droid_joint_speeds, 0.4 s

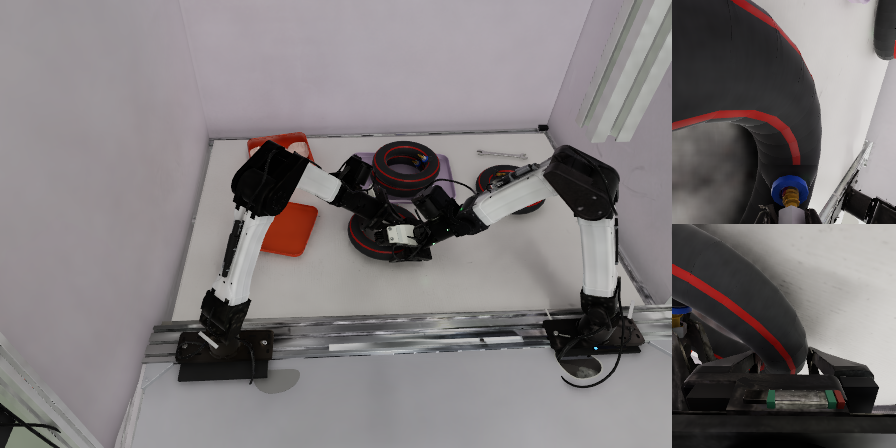R joints 56 111 59 4 -10 -44, 242 10 31, 22 64 -74, -92 -11 -37, 43. L joints -41 121 74 1 36 -62, 322 -12 55, 4 -80 -59, 9 -59 80, 12. Camera -560 187 939, 71 -3 -71, -4 -100 0

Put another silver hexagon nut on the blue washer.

[0.00, 0.00, 0.00, 0.00, 0.00, 0.00, 0.64, -0.02, 0.04, 0.02, 0.03, -0.02, 1.00, 1.00]
